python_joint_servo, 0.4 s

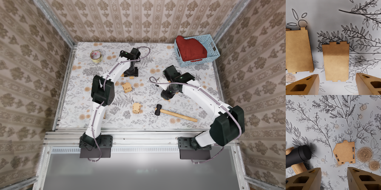R joints 29 98 74 -56 -5 -25, 295 -126 108, 10 15 -98, 82 -58 -1, 29. L joints -25 144 125 -67 -3 -27, 462 106 24, 9 2 -100, 5 -100 -1, 44. Camera 23 21 850, 33 0 -94, 2 -100 1
right.servo_j([0.514, 1.705, 1.290, -0.980, -0.085, -0.441])
right.gripper.move(0.029)
left.servo_j([-0.444, 2.508, 2.189, -1.170, -0.056, -0.470])
left.gripper.move(0.044)

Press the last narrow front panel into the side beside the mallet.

right.gripper.move(0.028)
left.servo_j([-0.441, 2.467, 2.084, -1.076, -0.067, -0.467])
left.gripper.move(0.043)
